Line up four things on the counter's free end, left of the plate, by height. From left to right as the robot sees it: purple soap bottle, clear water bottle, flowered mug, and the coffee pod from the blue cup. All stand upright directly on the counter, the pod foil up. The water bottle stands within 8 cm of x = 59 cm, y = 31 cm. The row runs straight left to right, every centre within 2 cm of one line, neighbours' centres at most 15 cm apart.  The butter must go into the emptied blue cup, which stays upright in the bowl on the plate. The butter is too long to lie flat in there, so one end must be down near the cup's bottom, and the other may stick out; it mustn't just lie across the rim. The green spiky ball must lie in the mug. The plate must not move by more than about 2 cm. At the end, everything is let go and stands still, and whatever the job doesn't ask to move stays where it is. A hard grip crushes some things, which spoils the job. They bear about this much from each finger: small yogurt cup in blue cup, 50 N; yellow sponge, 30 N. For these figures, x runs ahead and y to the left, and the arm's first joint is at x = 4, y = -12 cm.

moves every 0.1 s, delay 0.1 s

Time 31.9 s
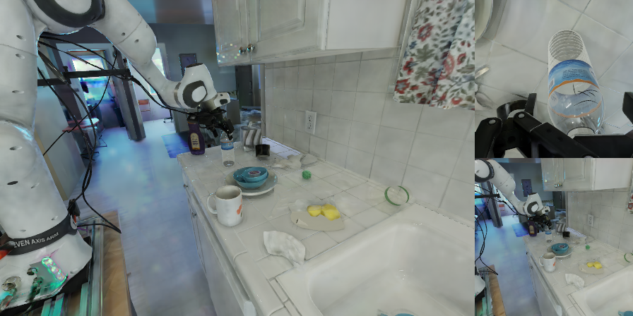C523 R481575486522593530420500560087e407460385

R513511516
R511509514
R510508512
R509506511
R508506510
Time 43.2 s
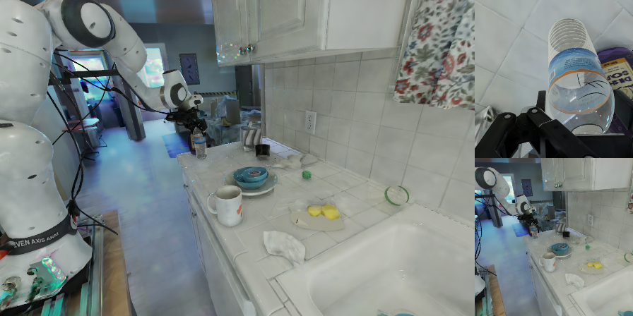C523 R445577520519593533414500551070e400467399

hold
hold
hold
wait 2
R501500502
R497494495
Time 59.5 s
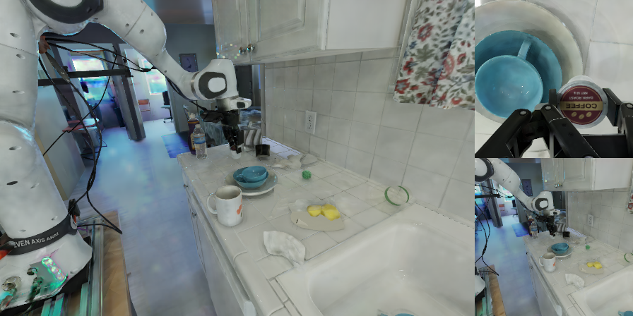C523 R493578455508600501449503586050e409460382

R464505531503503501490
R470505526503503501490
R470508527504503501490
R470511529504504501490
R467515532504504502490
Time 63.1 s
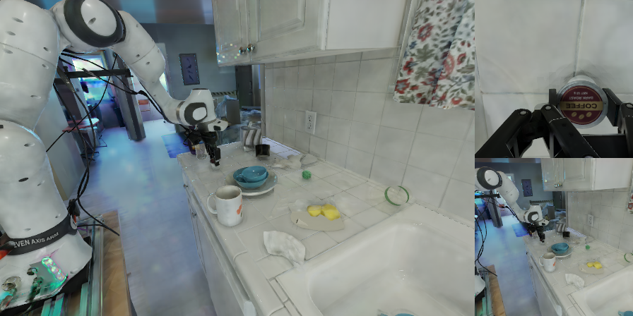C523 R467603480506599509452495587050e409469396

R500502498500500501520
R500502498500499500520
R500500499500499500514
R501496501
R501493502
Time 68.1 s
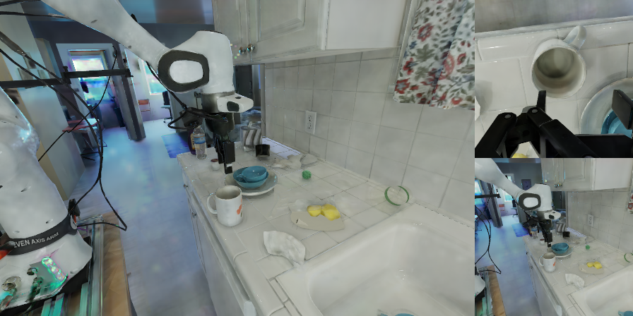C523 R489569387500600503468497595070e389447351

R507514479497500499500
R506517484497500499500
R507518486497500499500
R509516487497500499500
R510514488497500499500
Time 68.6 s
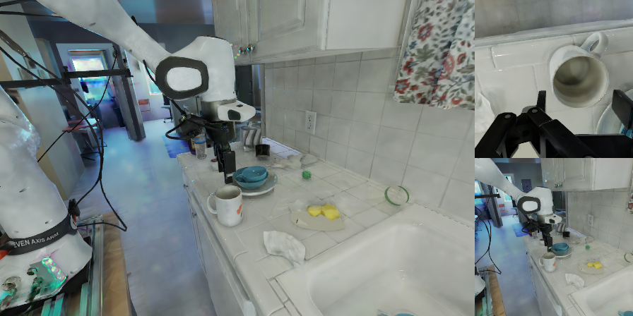C523 R488573381499600502468498595070e391447351

R510513490
R510512490
R509512491
R509511491
R508508493
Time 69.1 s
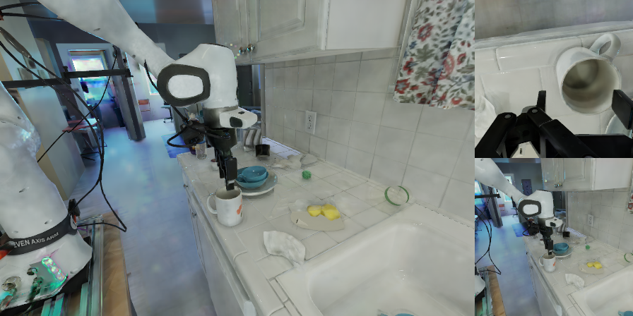C523 R489576379499600501468499595070e393448352

R508506495
R508504496
R508503496
R507503496
R507503496
R506503497
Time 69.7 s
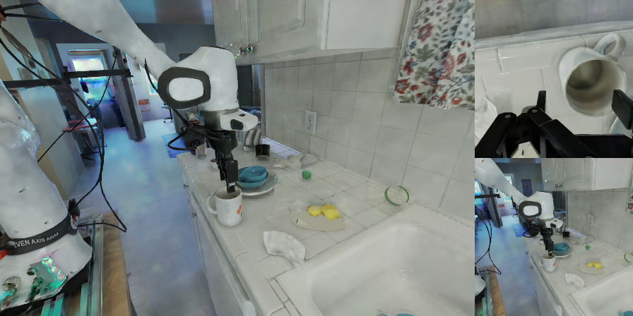C523 R490577378499600501468499595070e393448352

R505502498
R504501499
R503499500
R503498500
R502498500
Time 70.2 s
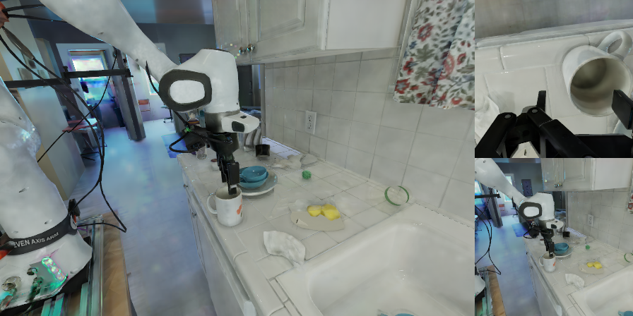C523 R491578377500600500468500595070e394448353

hold
hold
hold
hold
R500512499500501500480
R502521498500502500480
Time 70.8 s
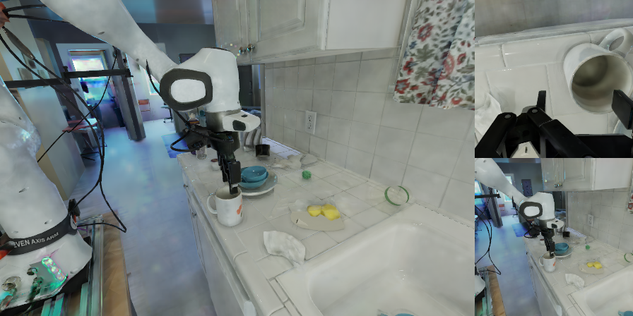C523 R491578377500600500468500595067e396448353

R503526498500502500482
R502528499501501500493
R501526502
R500522503
R499518504
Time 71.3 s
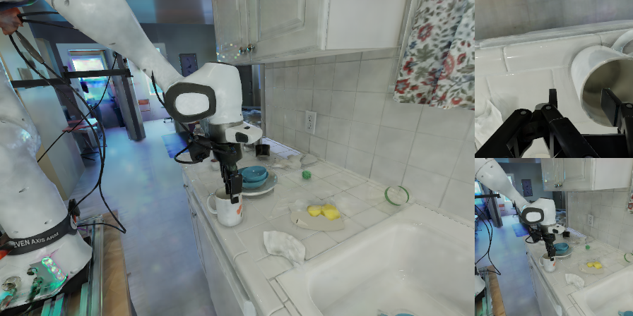C523 R492587375500600497468502595050e400450356

R499514505503501500500
R498512505503501499500
R498511505503501499500
R498512505503501499500
R497511505503501500500
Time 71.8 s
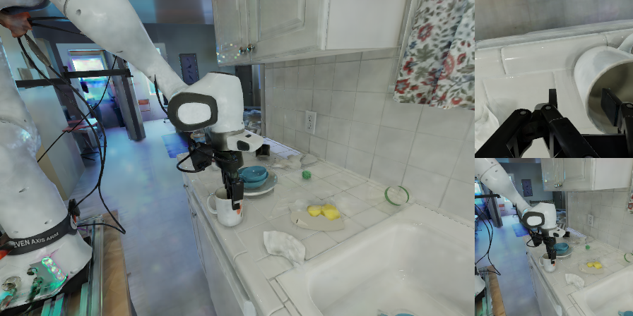C523 R493591375500600497469503595050e403451359

R497508505504501500500
R497505506504500500500
R498503506504500499500
R498502506503500499500
R498502505503501499500
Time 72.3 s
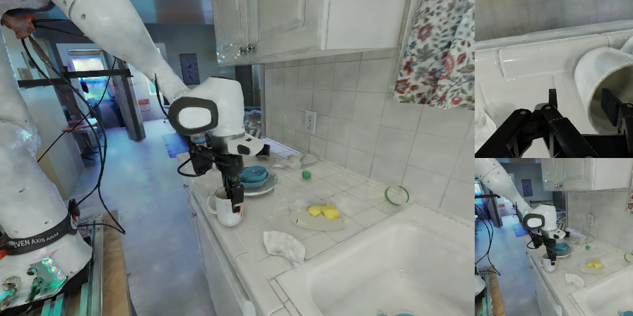C523 R493592375500600498469502595050e405451359

R497502505
R496502503
R497501502
R498500500
hold
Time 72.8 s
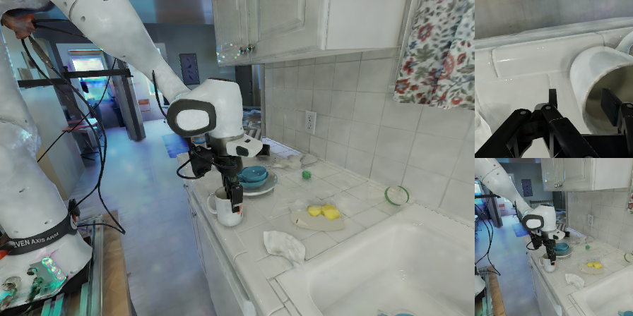C523 R492593377500600500470500595050e405451360

hold
hold
hold
hold
hold
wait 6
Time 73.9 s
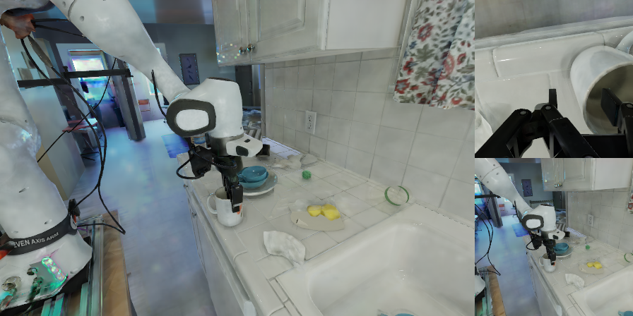C523 R492593377500600500470500595050e404451359

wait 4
R500500500500500500460
R500500500500500500460
R500500500500500500460
R500500500500500500462
R500500500500500500472
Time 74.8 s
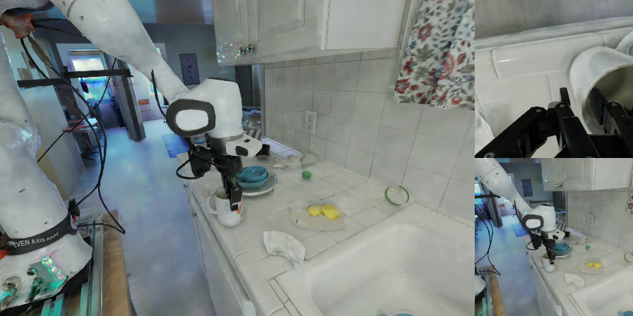C523 R492593377500600500470500595018e404451359

R500500500500500500481
R500500500500500500491
R500500500500500500493
R500501500500500500493
R500501500500500500493
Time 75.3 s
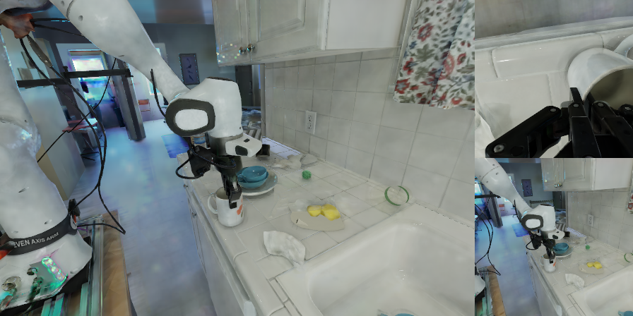C523 R492593377500600500469500595006e403451358

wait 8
R500492500
R500483500
R500470500
R500457501
R498446513499498500493
R496441524499497500493
R493447536499496500493
R491457543499496499493
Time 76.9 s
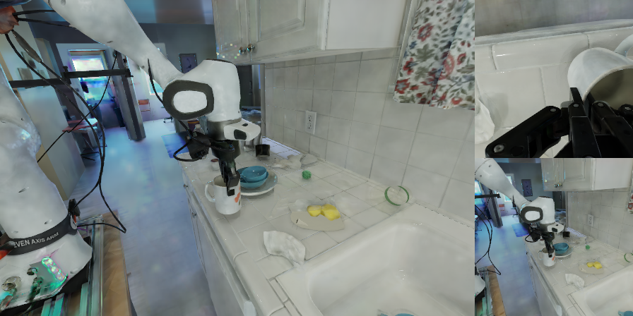C523 R490580382500600502466498594006e397449355

R491466545498496499493
R494477531497498500493
R495480531497497500493
R496481533497497500493
R496480539497496499493
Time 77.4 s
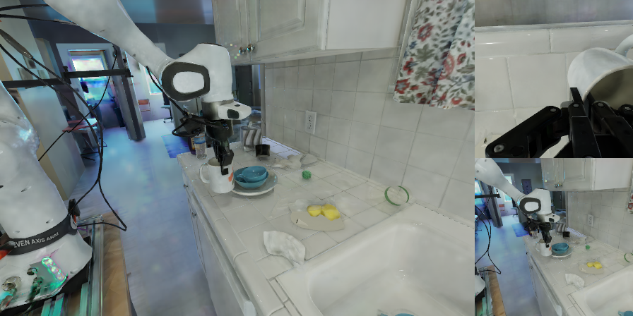C523 R486573396499600502460498592006e392448354

R497482532497498499493
R497483534497497499493
R496483536497497500493
R496483541497496500493
R499485533497497500493
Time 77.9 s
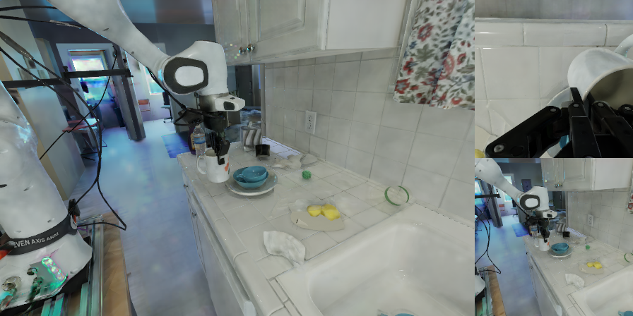C523 R482570410500600502454498589006e391448356

R499487536497497500493
R498489539497497500493
R497489545497496500493
R499490537498497500493
R498491539498497500493
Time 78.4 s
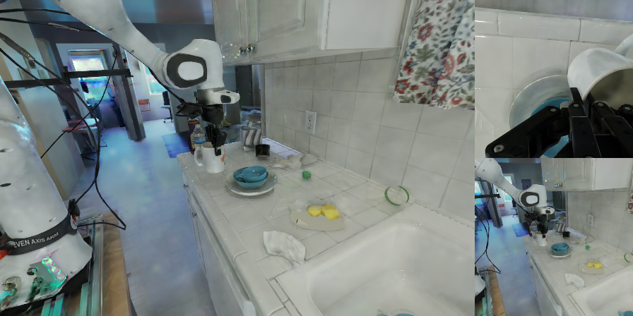C523 R479567424500600502448499586006e392448360

R498491541498497500493
R496490546498496500493
R498491538498498500493
R497492541498498500493
R497493543498497500493
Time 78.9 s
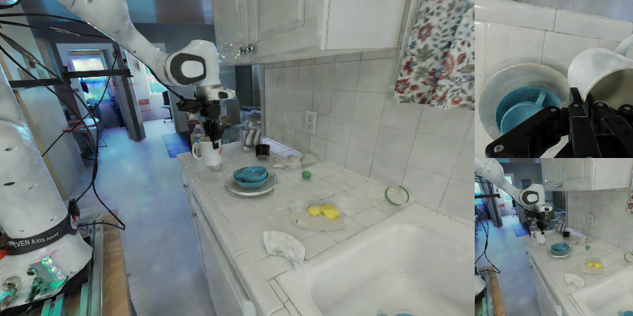C523 R476566437501600502443499582006e394449365

R496493548498496501493
R498493539498498501493
R498494542498498501493
R498495544498497500493
R496496550498496500493
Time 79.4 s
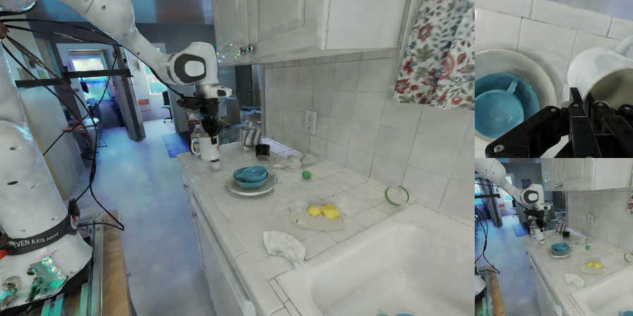C523 R473566450500600501437499578006e397451370

R497496540
R497497542498498500493
R498498543498498500493
R497499549498497500493
R498498540
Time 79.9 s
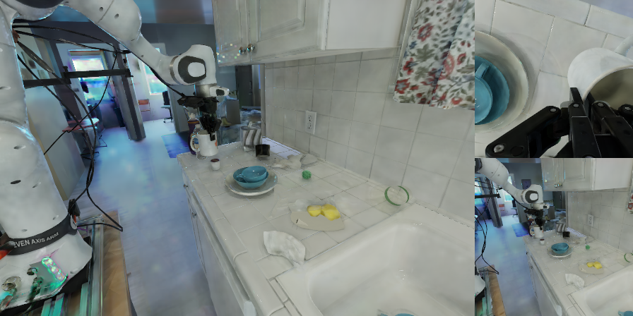C523 R469566464500600502432499574006e400454377

R498501542498498500493
R498504543498498500493
R498505548497497499493
R499504539497499499493
R499509539497499499493
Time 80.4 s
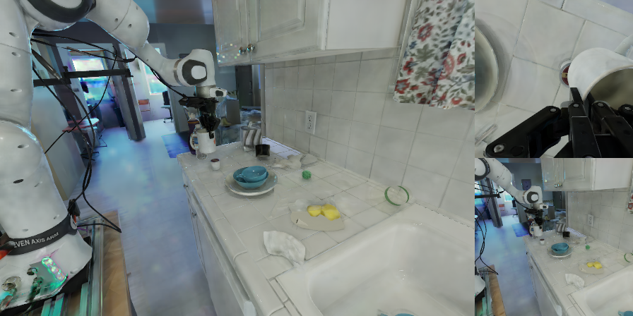C523 R466569479499600502428497570006e403459385

R500515538497498499493
R501516537497498498493
R502525532497498498493
R503530526497498498493
R506524518497499497493
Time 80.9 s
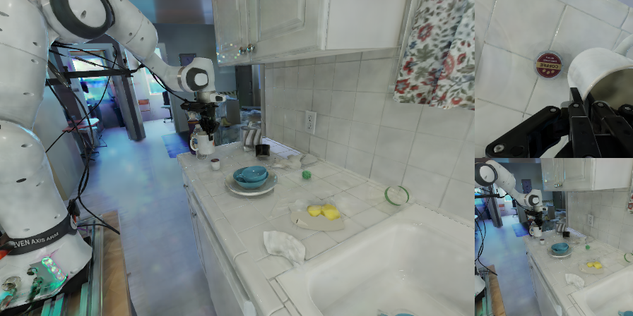C523 R463577489497600502426497567006e407465393

R508524513498500496493
R509521510499501496493
R508519508499501496493
R507512507499501496493
R507510506499501496493
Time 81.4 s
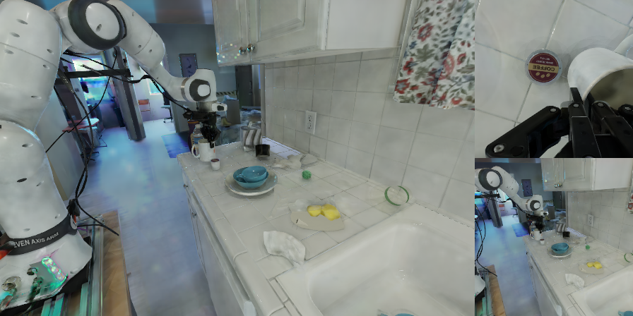C523 R463586491497600501425497566006e409470397

R507509506499501496493
R506508505499501496493
R506508505498501496493
R506508504498501496493
R506508504498501496493
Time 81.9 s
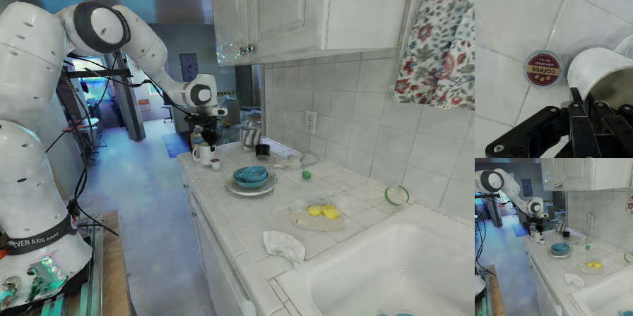C523 R464590491497600501425497566006e410471399

R506508505499501496493
R506505505499501496493
R506503505499501496493
R505500504499501497493
R505500504499501497493
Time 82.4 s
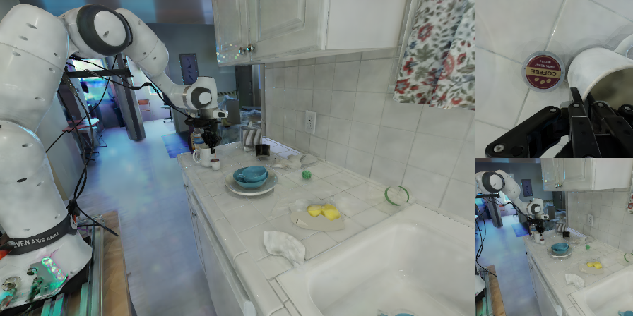C523 R464593491497600501425497566006e411473399

R505500504499501497493
R505500504499501497493
R505500504499501497493
R504500504499501497493
R503500503
R502500501
hold
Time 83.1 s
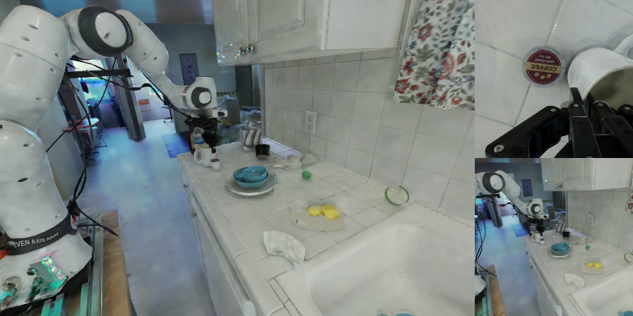C523 R465593492500600500426500567006e410473400

hold
hold
hold
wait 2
R500500499500500501539
R500500499500500501539
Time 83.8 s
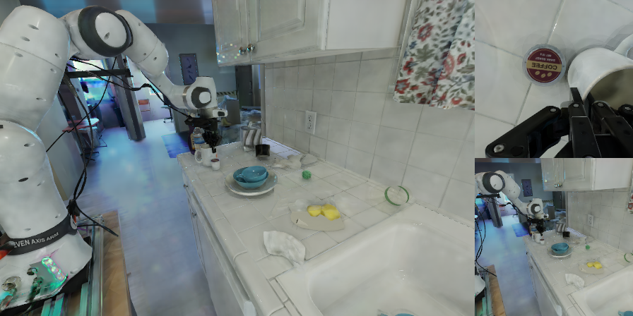C523 R465592492500600500426500567008e410473400

R500500499500500501538
R498501499499500501529
R498501499499500501520
R498501499499500501510
R498501499
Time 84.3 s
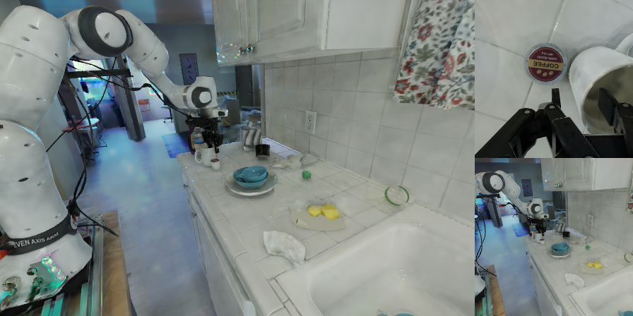C523 R466592492501600500426500567046e410473400

R498501499
hold
hold
hold
hold
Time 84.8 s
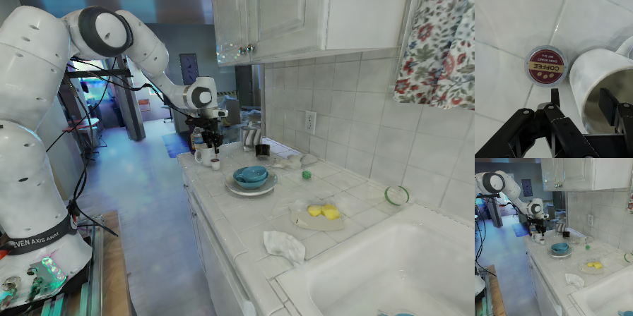C523 R465593492500600499426501567046e410473400

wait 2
R499490501
R499480501
R499466500
R499454498
R506448486501504499500
R513446474501507497500
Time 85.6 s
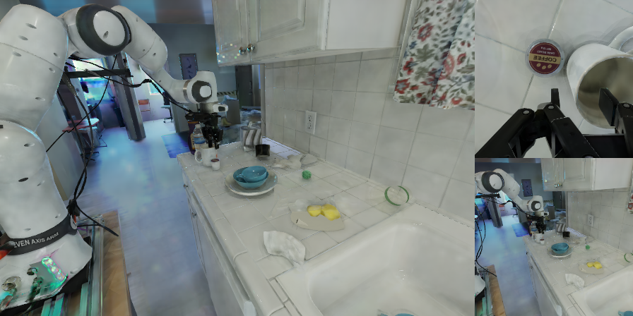C523 R466583493500600499426501567046e409471398

R521457462501510497500
R524470453501511497500
R525481448501512497500
R515491459500509498500
R514494460501509497500
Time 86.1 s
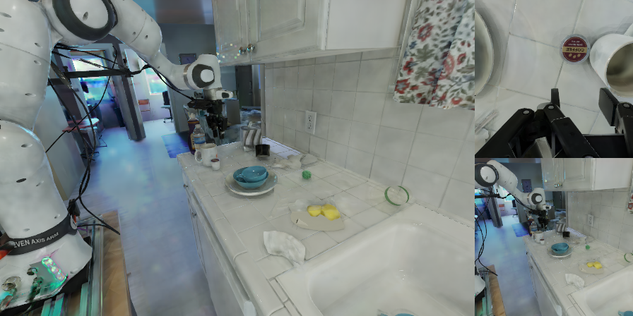C523 R476571482503600499435503576046e408465391

R515496461502510496500
R520496457502511495500
R516496464502508495500
R518496462502509495500
R519496460502511494500
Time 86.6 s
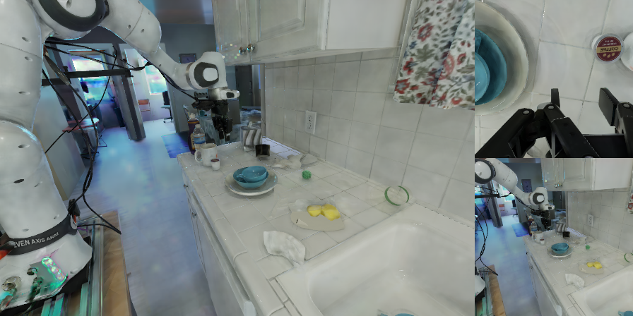C523 R484571471506600499444504583046e407462387

R523497456502512494500
R517497464502509494500
R517498462502510494500
R518499461502511494500
R521500457502513494500
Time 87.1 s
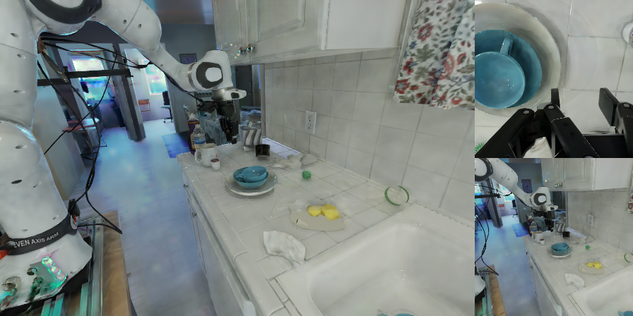C523 R492571459510599499456506590046e407459383

R516500465502510495500
R517500463502510494500
R518501462502511494500
R522502457502513493500
R516501465502510494500
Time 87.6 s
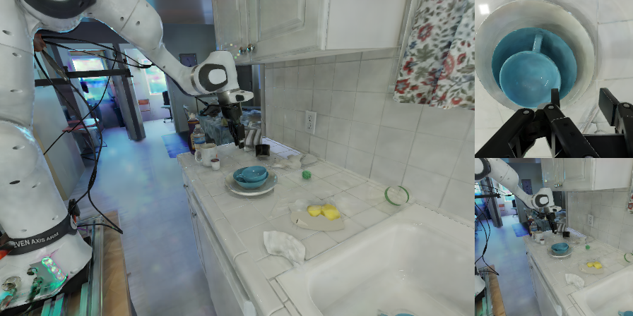C523 R501573447515599498470507595046e408458380

R516502464502511494500
R517502463502512494500
R520503459502513493500
R515501467502510495500
R516502465502510495500
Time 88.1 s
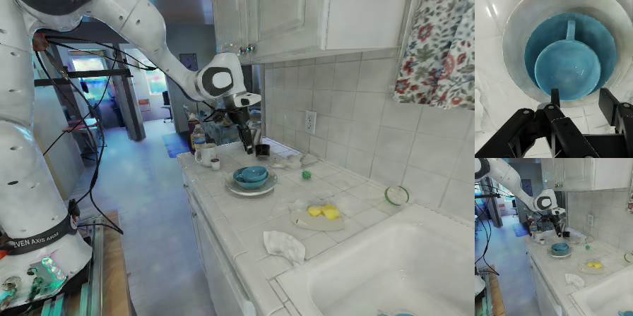C523 R510575435519598496485507599046e409458378

R518503465502511494500
R522505460502513493500
R516505468502510494500
R518506467501510495500
R520507466501511494500
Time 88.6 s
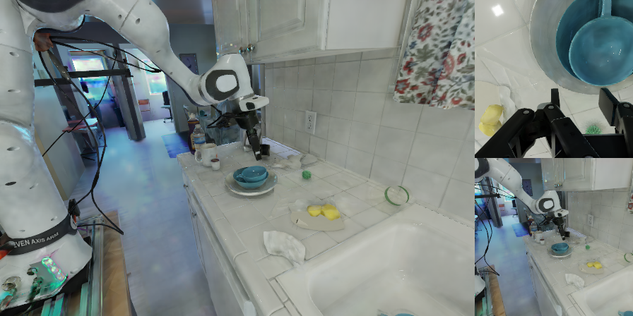C523 R517576424523597494499507600046e411458376

R525509462501513494500
R520508470501510495500
R521509468502509495500
R523509467502510494500
R527509463502512493500
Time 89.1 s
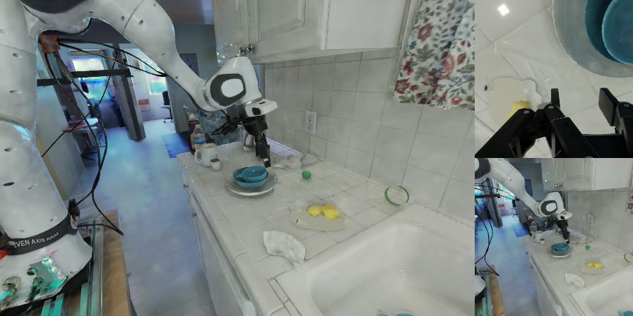C523 R525578412526596491513506599046e414460376

R521507470501509495500
R522508470501509495500
R525508469501509495500
R530509465501511494500
R525508472501508495500
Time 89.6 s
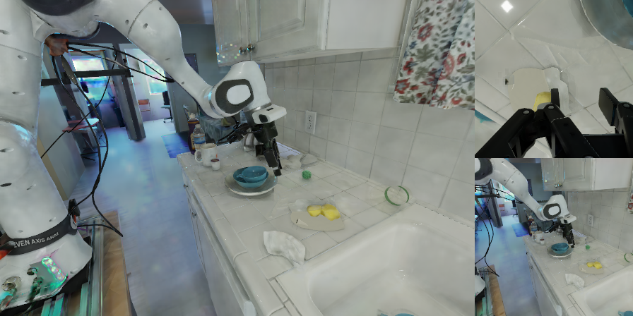C523 R533581400529595488526504596046e417462376

R526511472501508495500
R528513472501508495500
R530514470502509495500
R526512475502508496500
R523515480502506496500
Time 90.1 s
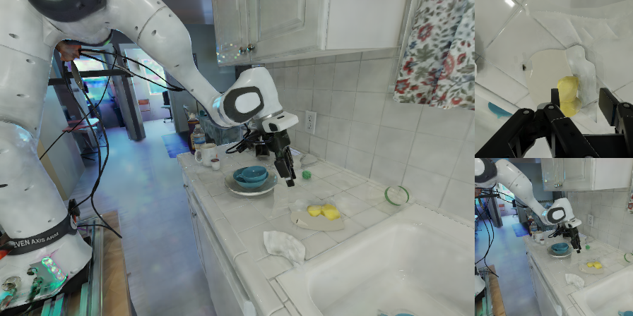C523 R541585389531594484536504593046e423466376

R519516487502505496500
R517516490502504497500
R515515492502504497500
R514512492502504497500
R512510493502503497500
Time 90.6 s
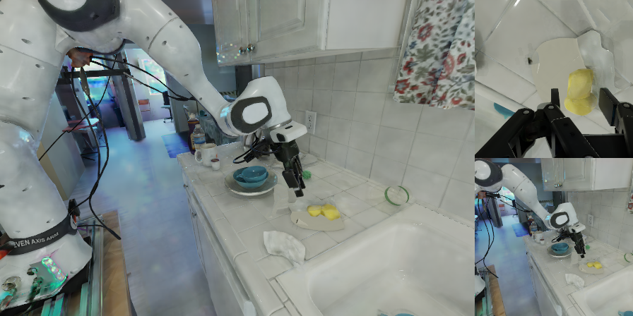C523 R546591385532593483540503592046e427470377

R511508493503503497500
R510507494503503497500
R510507494502503498500
R509507494502502498500
R508505496502502498500
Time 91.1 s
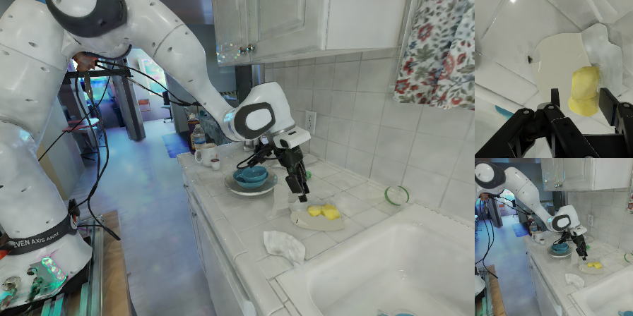C523 R548594383532593482542503591046e430472378

R506503497502501498500
R505501498503501498500
R504500499503501498500
R504499499503501498500
R503500499502501498500
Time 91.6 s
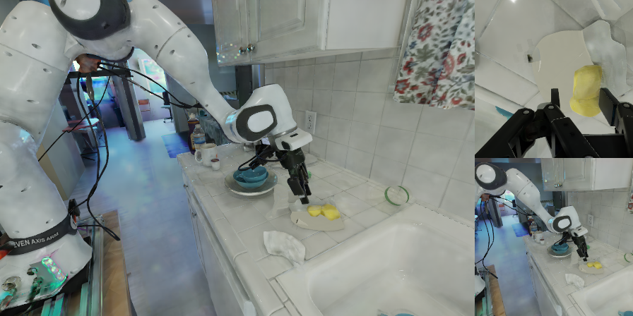C523 R549594383532593482543502590046e430473378

R502500499
hold
hold
hold
hold
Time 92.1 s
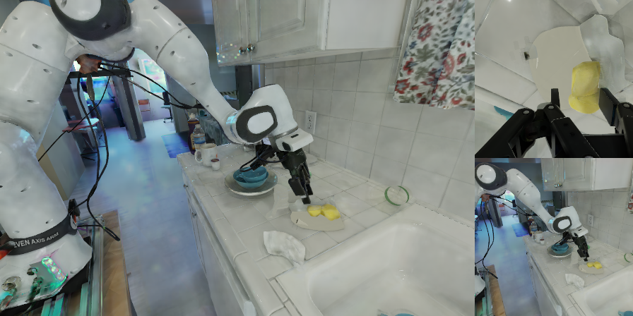C523 R550594383534593483544500590046e431474378

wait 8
R503505505500503500500
R507511510500507500500
R510519511500509500500
R514525510500509500500
R516526507499508500500
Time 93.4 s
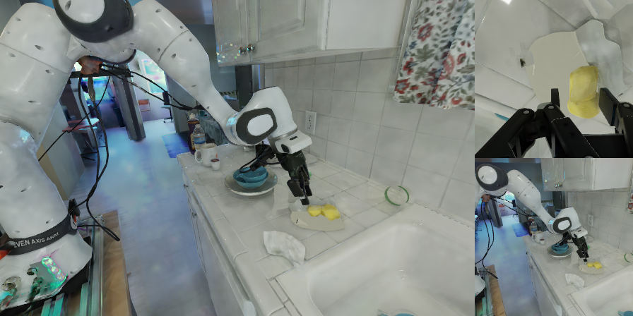C523 R550598385533593483548499588046e432475380

R515521504498506500500
R514517502498505500500
R513514501499504500500
R512512500499503500500
R511511499499503500500
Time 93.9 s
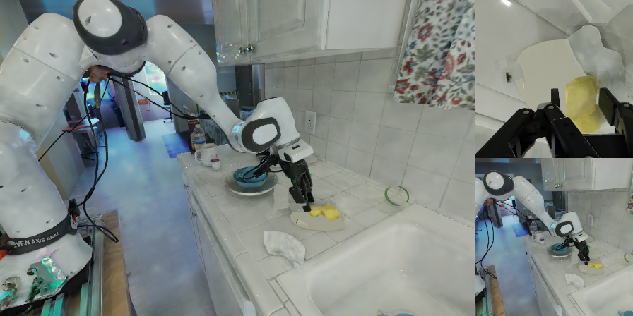C523 R553604385532593482551499586046e435481382

R510511498
R510511498
R511511499
R510509500
R509507501
